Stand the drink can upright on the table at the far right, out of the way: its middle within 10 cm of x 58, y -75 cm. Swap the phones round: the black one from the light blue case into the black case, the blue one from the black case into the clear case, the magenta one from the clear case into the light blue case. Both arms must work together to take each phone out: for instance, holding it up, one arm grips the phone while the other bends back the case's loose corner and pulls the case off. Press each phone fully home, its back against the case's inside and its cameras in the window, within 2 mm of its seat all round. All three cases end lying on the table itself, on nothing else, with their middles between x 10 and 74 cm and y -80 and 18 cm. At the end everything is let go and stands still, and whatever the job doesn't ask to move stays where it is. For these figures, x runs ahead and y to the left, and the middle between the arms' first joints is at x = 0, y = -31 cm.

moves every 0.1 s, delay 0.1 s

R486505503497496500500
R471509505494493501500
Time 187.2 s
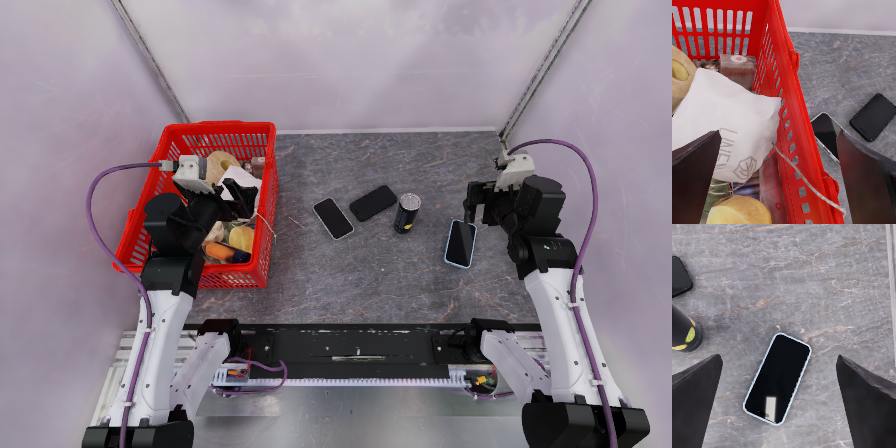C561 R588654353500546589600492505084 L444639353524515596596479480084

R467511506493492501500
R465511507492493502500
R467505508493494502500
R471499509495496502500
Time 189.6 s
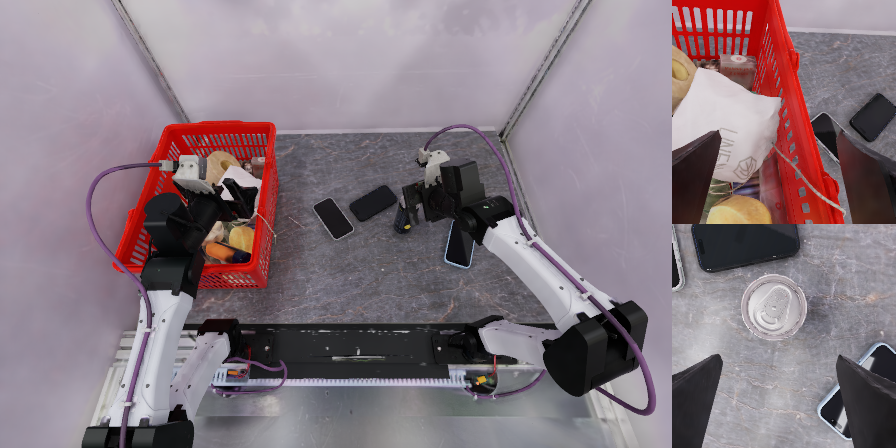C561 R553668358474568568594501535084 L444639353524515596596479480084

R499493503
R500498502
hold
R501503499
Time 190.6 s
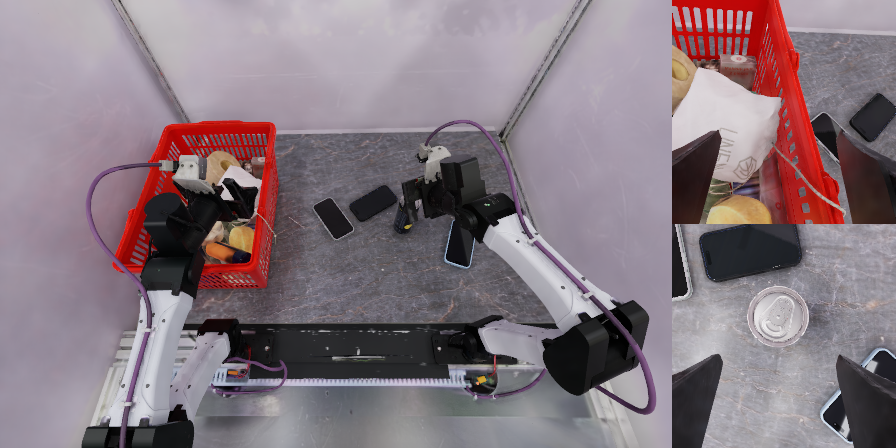C561 R552666359473566570594502535084 L444639353524515596596479480084

R493547512
R494532511
R494525513504499501500
R494519513505499501500
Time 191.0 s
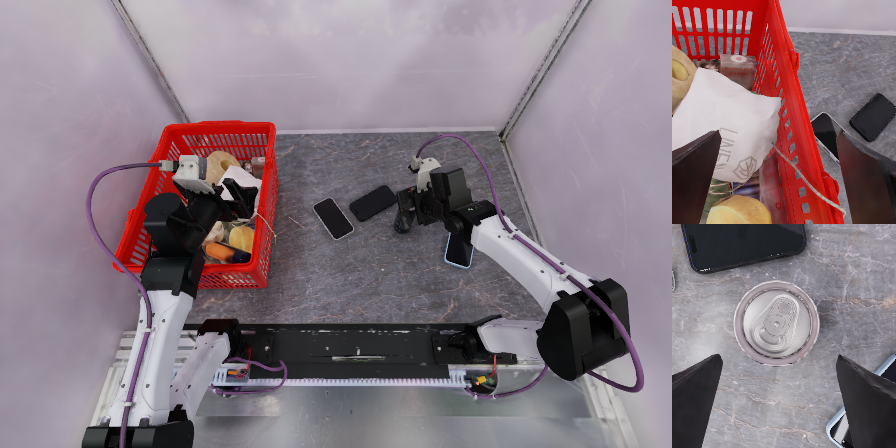C561 R551679361473569567594502535084 L444639353524515596596479480084

R495523512504499501500
R497521508
R497518506
R498514506503499500500
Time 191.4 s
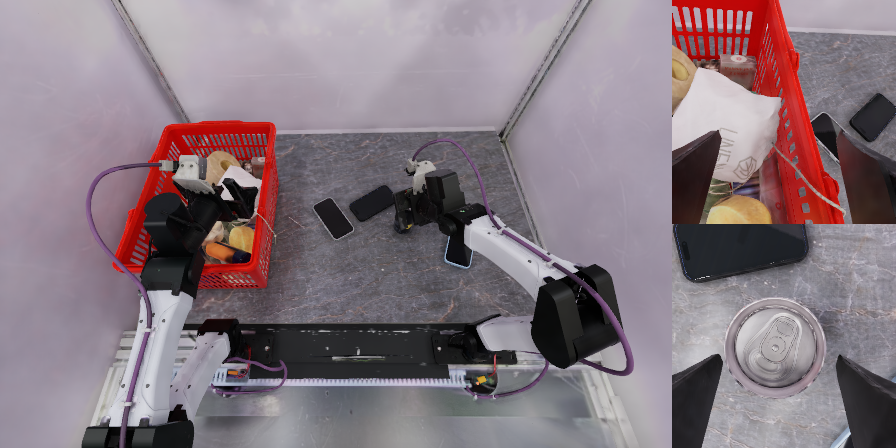C561 R550684364473568568594502535084 L444639353524515596596479480084

R498514505503499500500
R498516504
R499516503
R499515503
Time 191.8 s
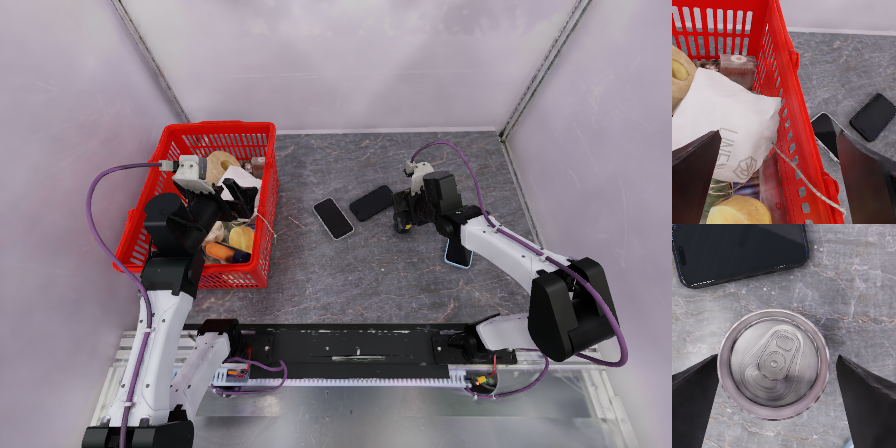C561 R549687365473567569594502535084 L444639353524515596596479480084

R499515502
R499514501
R500511500
R500508499
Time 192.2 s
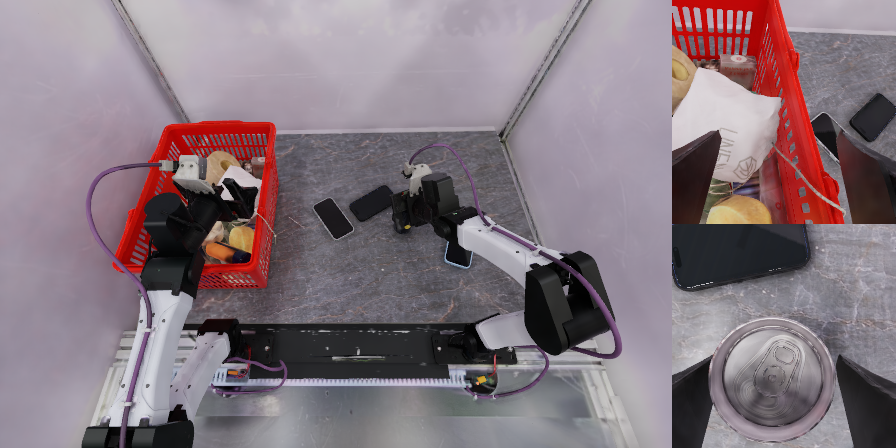C561 R549690366473567569594502535084 L444639353524515596596479480084

R500506499
R501507498
R501507498
R501507498
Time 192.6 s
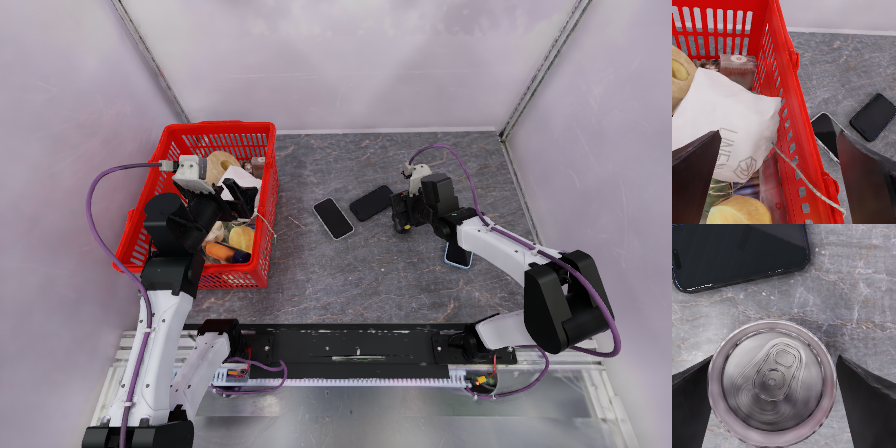C561 R549690366472566570594502535084 L444639353524515596596479480084

R500503499
hold
hold
hold
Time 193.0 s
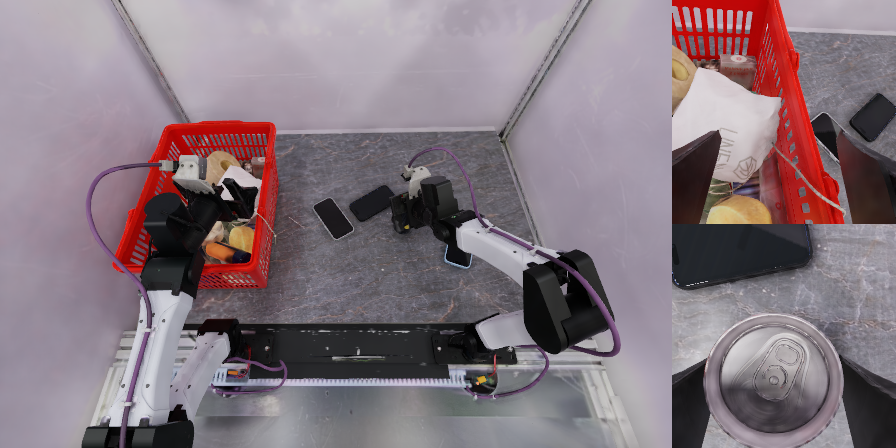C561 R549691366472566570593502536084 L444639353524515596596479480084

hold
hold
R501501500500500500462
R501501500500500500462
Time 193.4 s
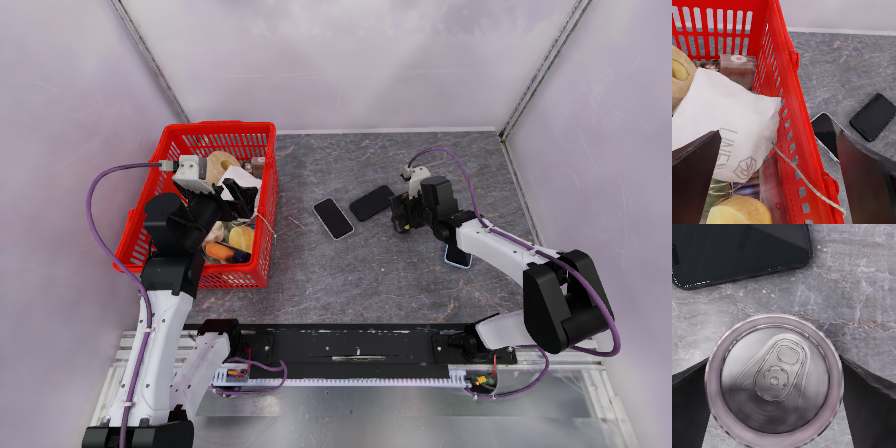C561 R549691366472566570593501536079 L444639353524515596596479480084

R501500500500500500473
R500500500499500500491
R500500500500500500491
R500500500500500500491
R500486500
R500473500
R504462503
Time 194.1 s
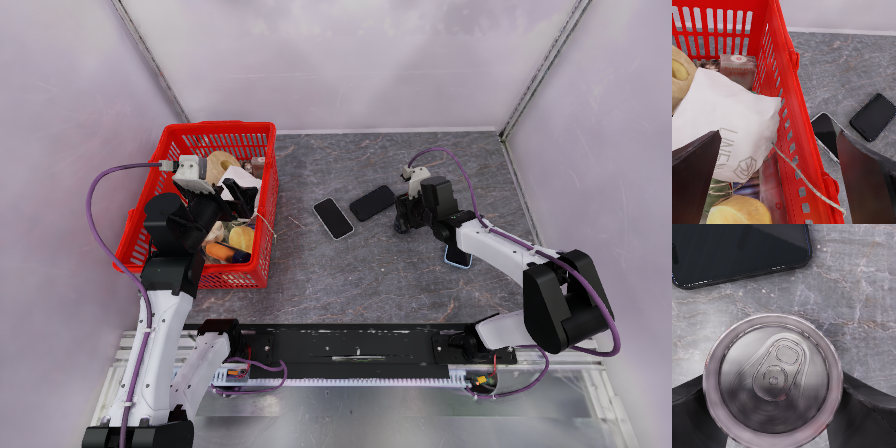C561 R549692366472566569593501536056 L444639353524515596596479480084

R507452506500502500490
R517450518504504502490
R526450531507507503490
R528456534509508504490
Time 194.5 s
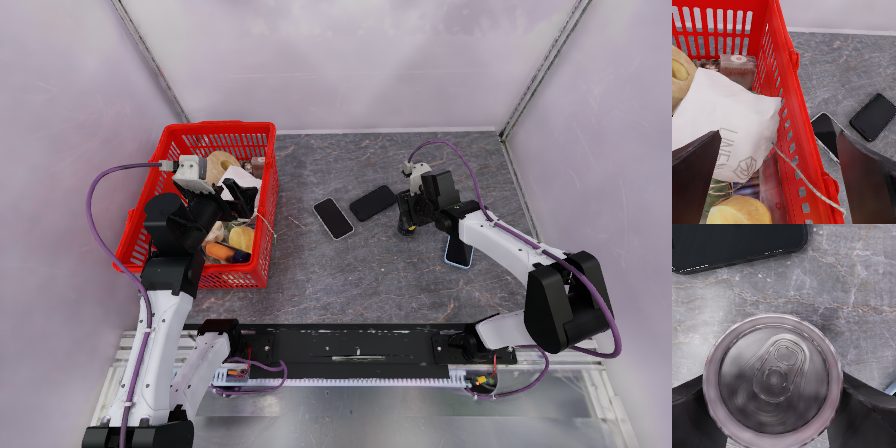C561 R552688365476573564594501534056 L444639353524515596596479480084

R528463536509508503490
R527470537508507503490
R530473539507507503490
R534472543508508503490
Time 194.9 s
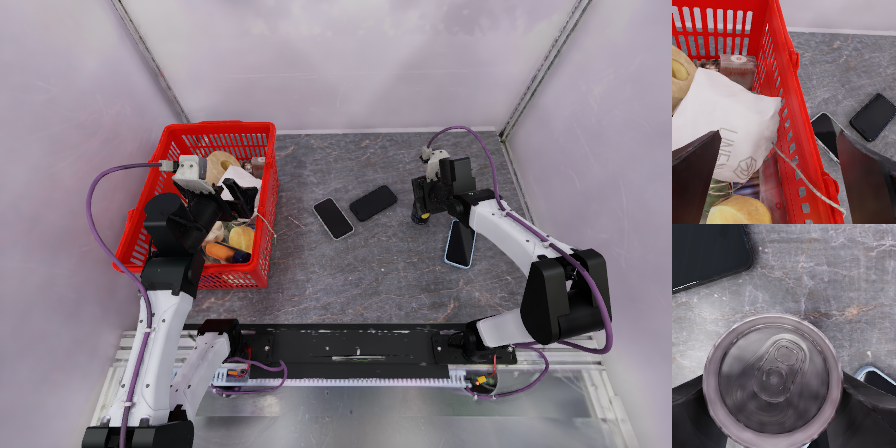C561 R563685372483572567597501524056 L444639353524515596596479480084

R534468544510508503490
R532467545511507503490
R532467545511507502490
R533467546511507502490
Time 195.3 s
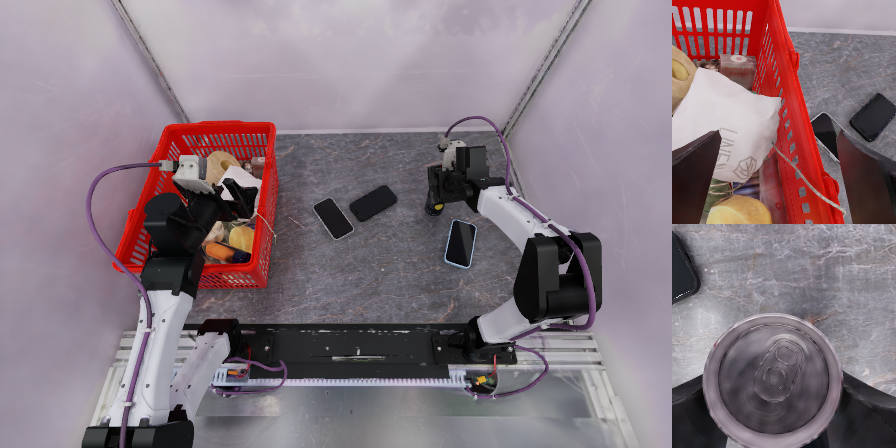C561 R575686381490573567599501514056 L444639353524515596596479480084

R534466546511507502490
R536466546511508502490
R537466545510508501490
R537467544510508501490
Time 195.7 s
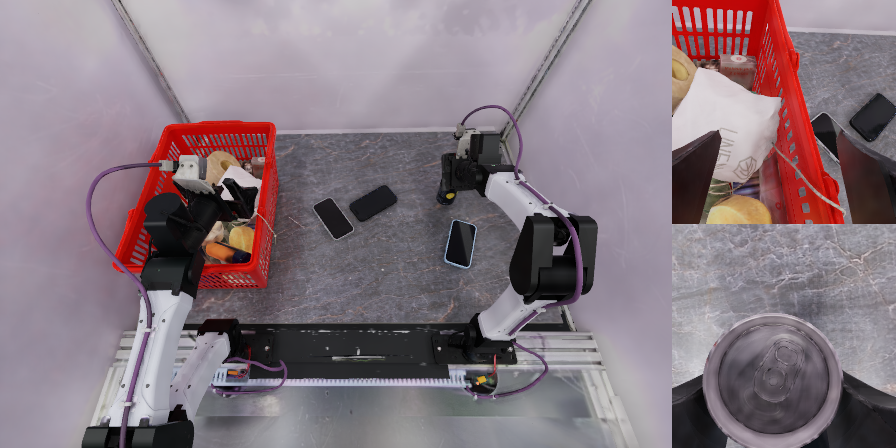C561 R586686390497573569600501504056 L444639353524515596596479480084

R537468543510508501490
R538468542510509501490
R539468542509509500490
R541467542510509500490
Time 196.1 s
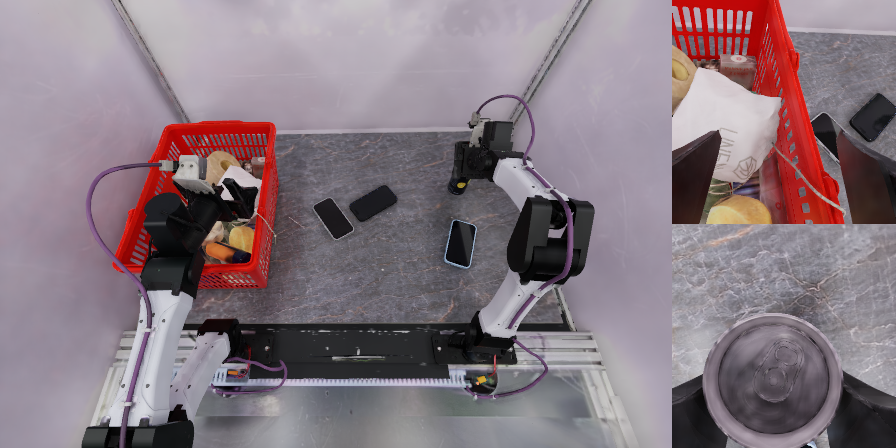C561 R596686400502572569600501496056 L444639353524515596596479480084

R542467542510510500490
R542467539509511500490
R542470538509511500490
R542472537509512500490
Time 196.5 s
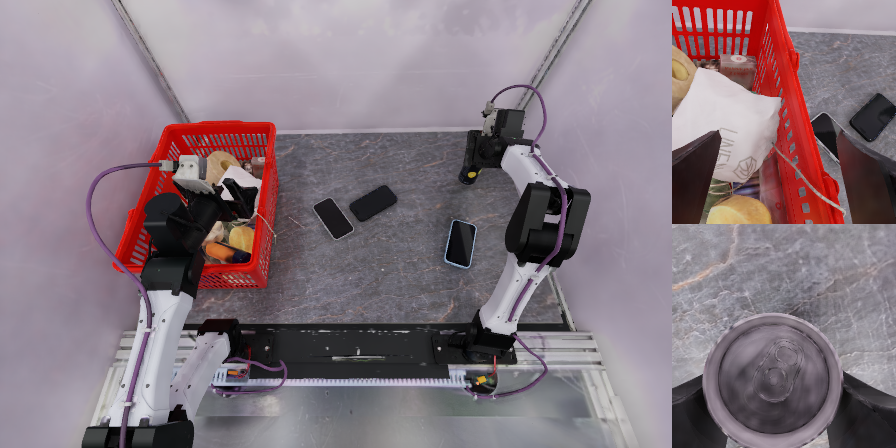C561 R607686410508572569599501488056 L444639353524515596596479480084

R532472529509509500490
R528477524509508499490
R524479522509507499490
R519475520509506499490
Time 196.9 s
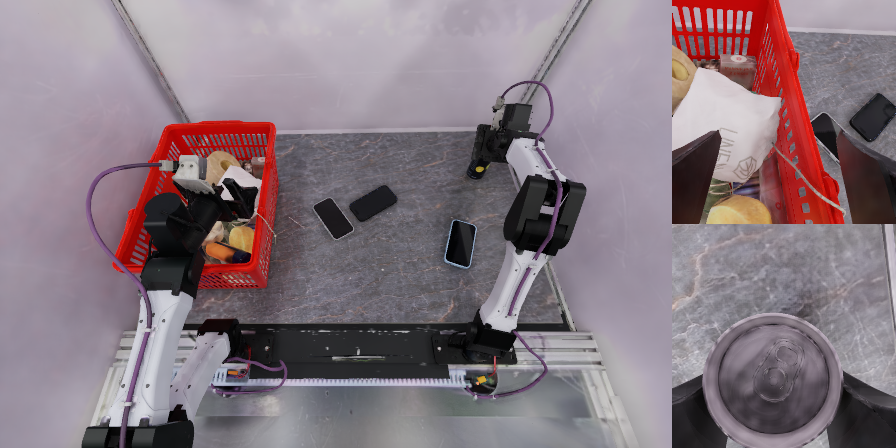C561 R616689415513573568598500481056 L444639353524515596596479480084

R517478520510505499490
R514478516511505499490
R513482514510504499490
R513482514510504499490
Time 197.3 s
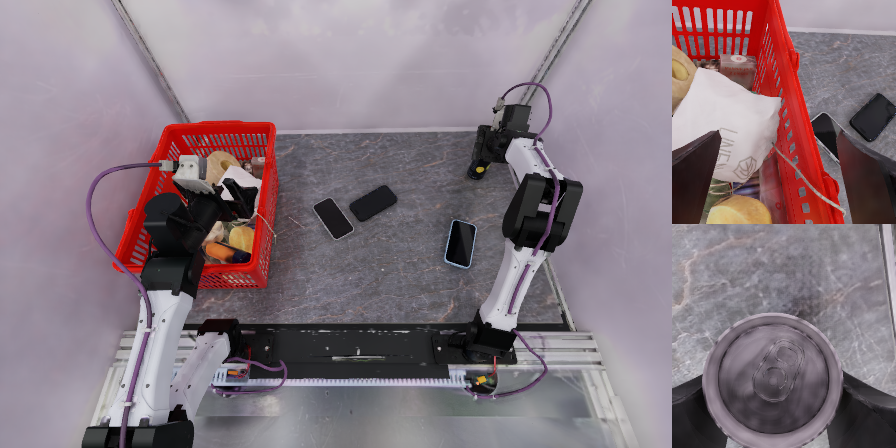C561 R617692417514573567598500480056 L444639353524515596596479480084

R512486513510504499490
R512488511509504499490
R511491510508504500490
R510494507507504500490
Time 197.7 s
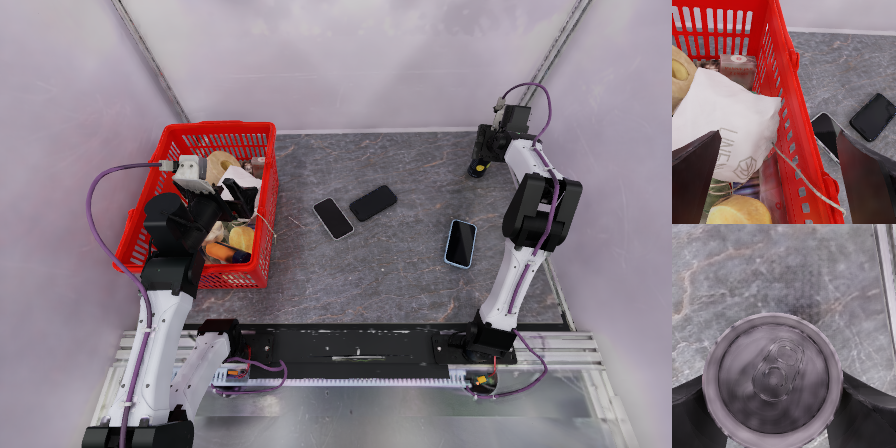C561 R618692419515570570598500479056 L444639353524515596596479480084

R510497506506504500490
R509500505505503500490
R509499503503503500490
R508499501502503501490
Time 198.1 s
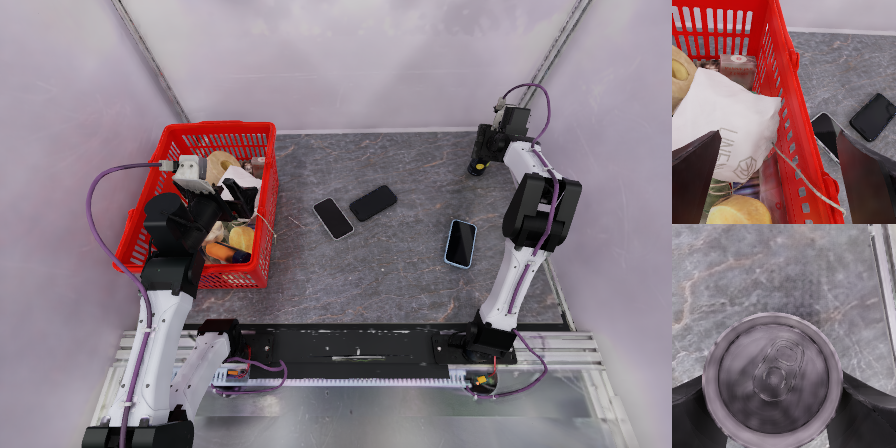C561 R618692421515567572598501479056 L444639353524515596596479480084

R508499500502503501490
R508499500502503501490
R508499500502503501490
R508499500501503501490
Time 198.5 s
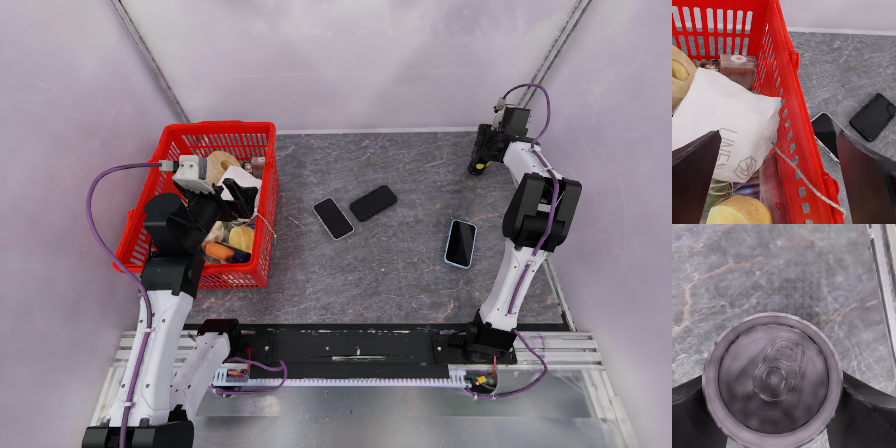C561 R618692421515567573598501479056 L444639353524515596596479480084

R507499499
R506499499
R505499500
R503499500
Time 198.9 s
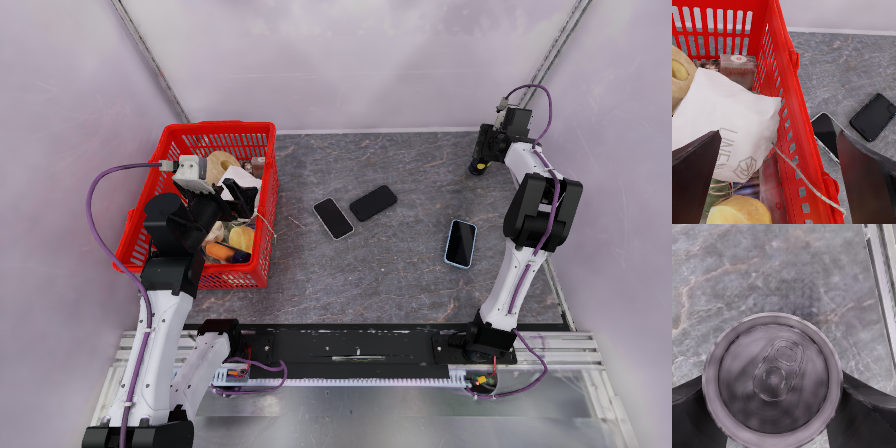C561 R620692421516567573597502477056 L444639353524515596596479480084

hold
hold
hold
R500499500500500499529 L501485500
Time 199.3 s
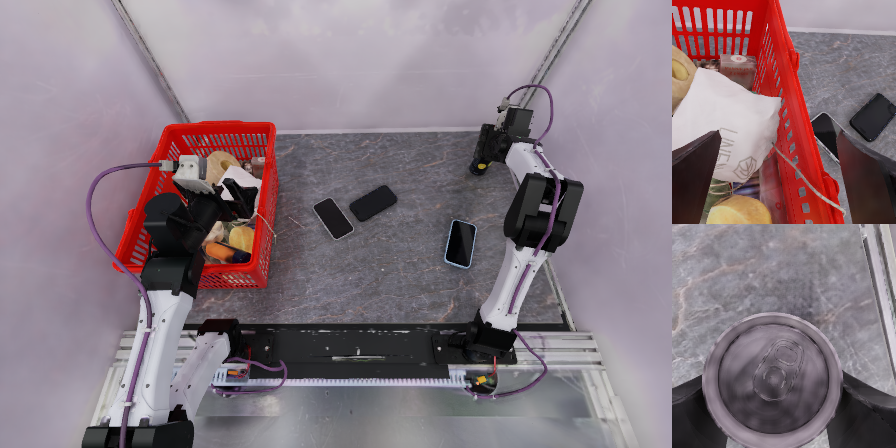C561 R620692421516566573597502476056 L444639353524515596596479480084

R501499500500500499529 L502470500499501499500
R500499500500500500524 L503460499
R495490489 L512464498495503496500
R491481478 L522481494488506493500
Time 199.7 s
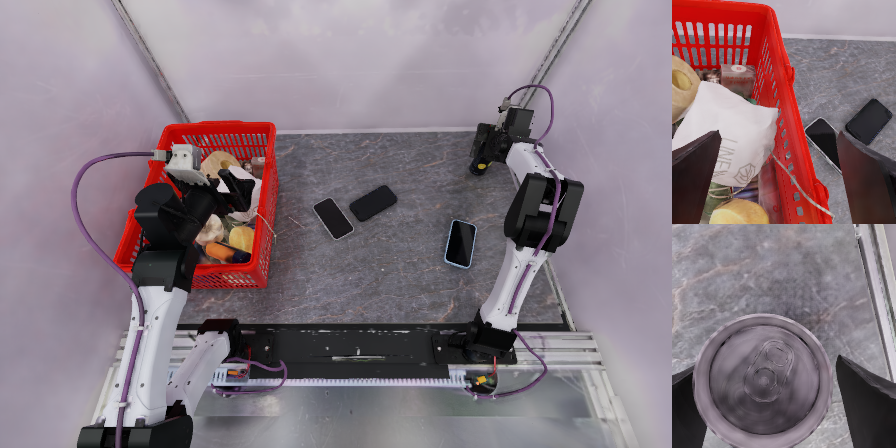C561 R621692420518567573597501475084 L444631354524515596596479479084

R491479476 L522497494486506493500
R490460473503499500500 L524505493482506491500
R490446473506499499500 L527508491481506489500
R490452474505499499500 L524502491484505490500
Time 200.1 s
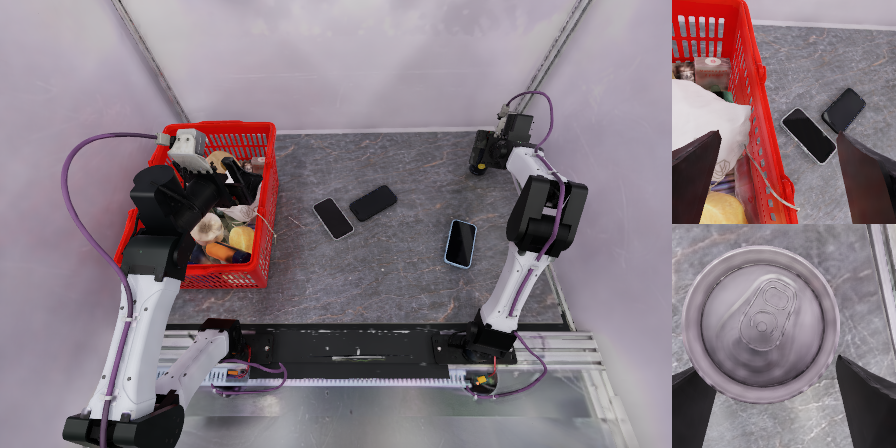C561 R619692414517569570597501475084 L451628353531524592593471476084

R487464468503500500500 L528502490483507489500
R484477462 L530503490481507488500
R485490467 L526502491485507490500
R482494468501500501500 L528501489486508489500
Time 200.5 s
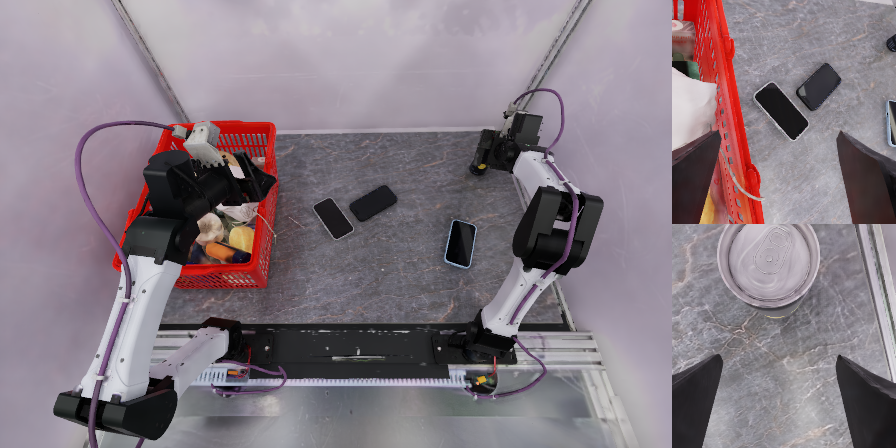C561 R617685404518568571597501475084 L458630352539537584589460477084

R480494471503501501500 L527502488486508489500
R478499468503501502500 L529500489486508488500
R477498468504501502500 L531501490485509488500
R475495472506501501500 L531502489485509488500
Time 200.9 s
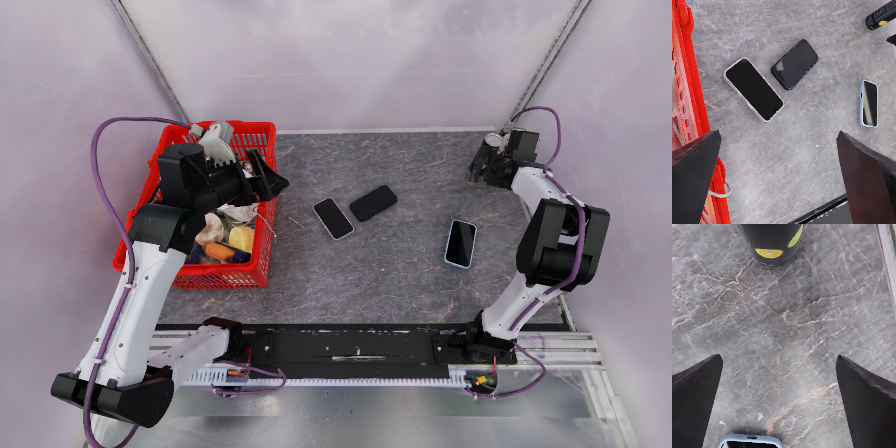C561 R614689392519571568596502472084 L465633350547544576583450478084

R475498470506501501500 L531501489485509488500
R474499469506502501500 L532501488485509488500
R476500469506502501500 L532501488485509487500
R477501469506502501500 L531501488485509487500
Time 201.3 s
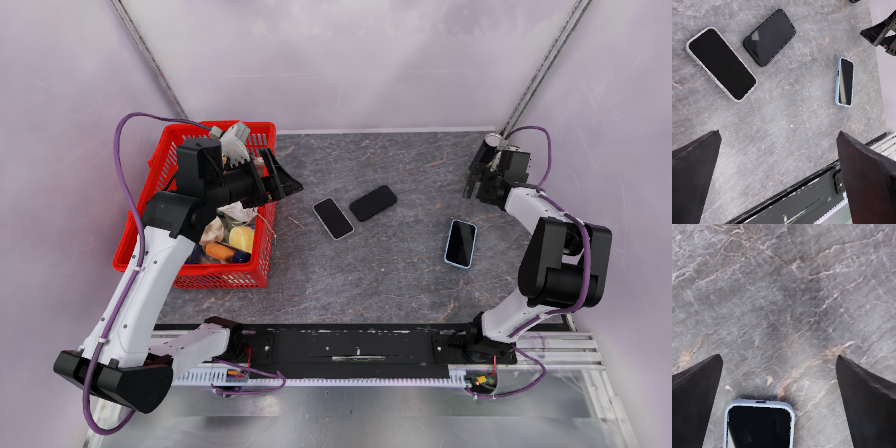C561 R607693380519571567595503470084 L473636349556550566577440480084

R477502469505502501500 L531502489485509487500
R477504468505502501500 L532502489484509487500
R477505469505502502500 L532502488484510487500
R479508470503502502500 L536504488483511486500
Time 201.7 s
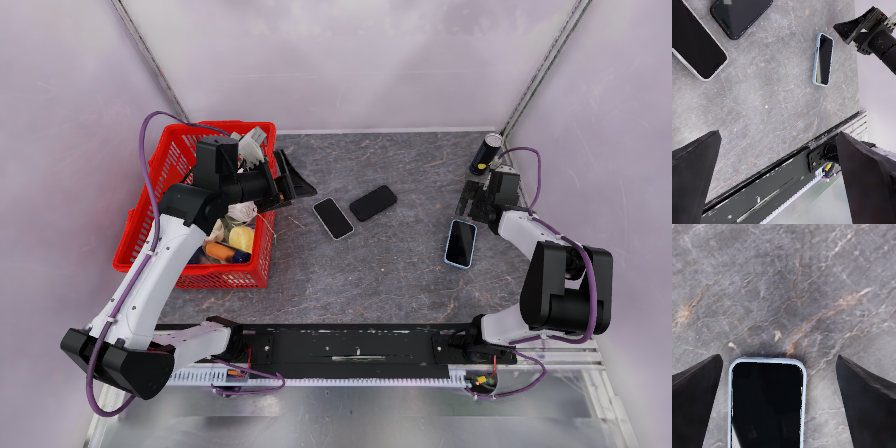C561 R601698368520571567595504468084 L481640347565554554570430485084

R481510473502503502500 L540506487481512484500
R486511484500502501500 L544509487480513483500
R490512493498501501500 L545513487479513482500
R495505500 L543516487479512483500
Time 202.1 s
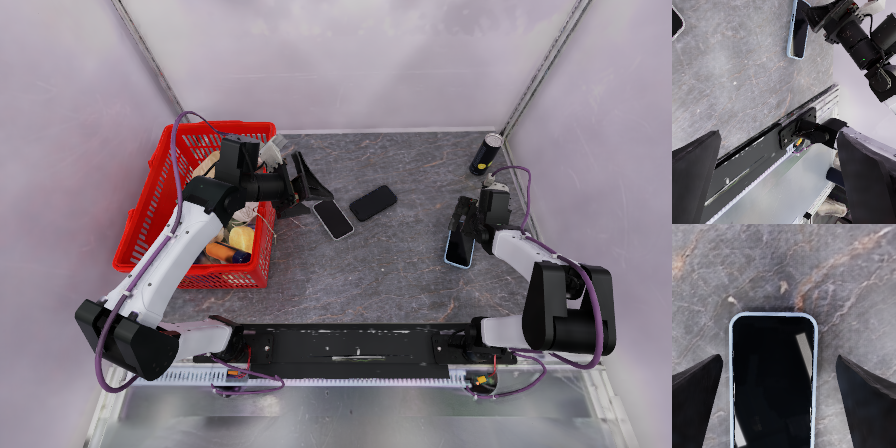C561 R597702360521572566594504466084 L492644345575554538561421493084

R496503502 L538514487480511484500
R495501501 L533509489484510485500
R495499502 L522501492489507488500
R495499502 L518500492491506489500
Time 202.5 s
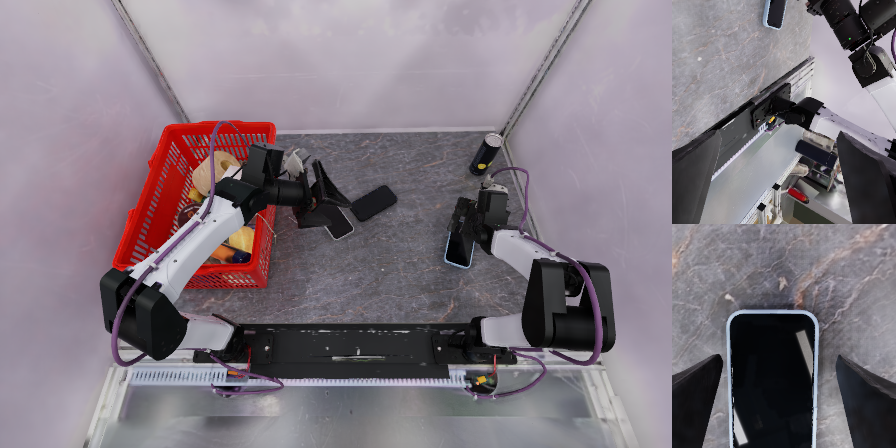C561 R597704360521573565593504465084 L502651342583551522551414504084

R495499502 L516500493492506490500
R496499502 L516503492492507491500
R497499501 L515504492492507493500
L513504492493506494500
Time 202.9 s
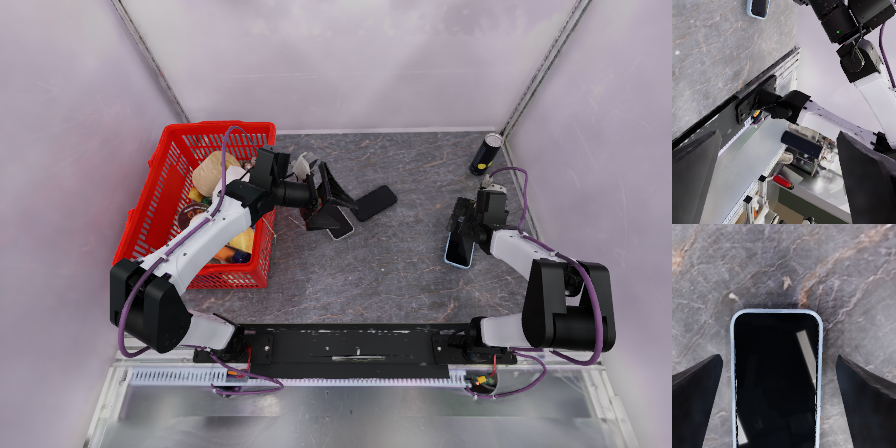C561 R596703360521573565594504465084 L506652342587546516546411508084

L512502492494506494500
L511503492493506494500
L511504492493506494500
L509503492494505495500
